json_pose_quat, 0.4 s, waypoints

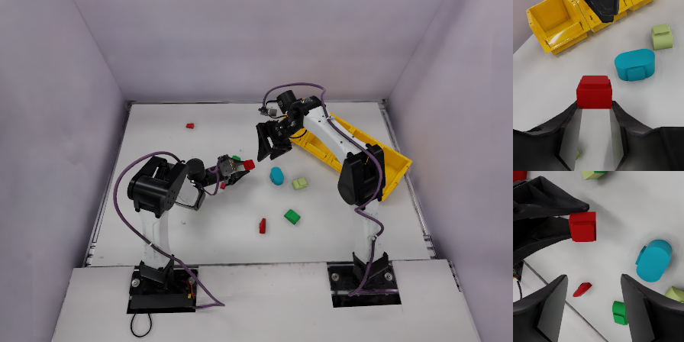R 374 -17 140, 3 59 -81, 44 -73 -52, 54. L 371 56 76, 38 -93 -2, -89 -36 -29, 31. Camera -159 38 931, 51 -2 -86, -2 -100 1
{"right": {"position": [0.374, -0.017, 0.140], "rotation": [0.299, -0.927, -0.210, -0.084], "gripper": 0.054}, "left": {"position": [0.371, 0.056, 0.076], "rotation": [0.301, 0.530, -0.481, 0.630], "gripper": 0.031}}

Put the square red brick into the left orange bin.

{"right": {"position": [0.377, 0.006, 0.130], "rotation": [0.314, -0.920, -0.215, -0.088]}, "left": {"position": [0.371, 0.055, 0.076], "rotation": [0.299, 0.531, -0.480, 0.631], "gripper": 0.000}}
